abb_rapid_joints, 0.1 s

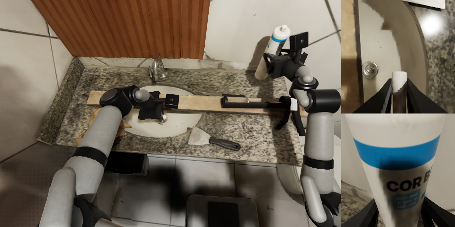R joints 1 -16 -12 -116 -28 46 -22, 681 -36 184, 91 30 -27, 33 -94 6, 47. L joints -37 77 -38 -93 9 -7 -74, 471 359 80, -3 -35 -94, -100 5 1, 16. Torso joints 700. Base. Camera 189 263 671, 44 9 -89, 6 -100 -7
T_ROB_R: MoveAbsJ [0.8,-16.3,-12.2,-116.2,-27.9,46.3,-21.9], vmax, fine, tool0;
T_ROB_R: g_MoveTo 47.1;
T_ROB_L: MoveAbsJ [-36.7,76.6,-38.2,-92.5,9.0,-7.4,-74.3], vmax, fine, tool0;
T_ROB_L: g_MoveTo 16.3;
Set_torso [699.7];
Set_base [0.0,0.0,0.0];

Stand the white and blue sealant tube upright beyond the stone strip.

T_ROB_R: MoveAbsJ [0.8,-17.1,-11.0,-115.6,-27.0,46.1,-22.5], vmax, fine, tool0;
T_ROB_R: g_MoveTo 3.9;
T_ROB_L: MoveAbsJ [-36.1,76.3,-38.1,-91.6,8.6,-8.2,-74.2], vmax, fine, tool0;
T_ROB_L: g_MoveTo 0.0;
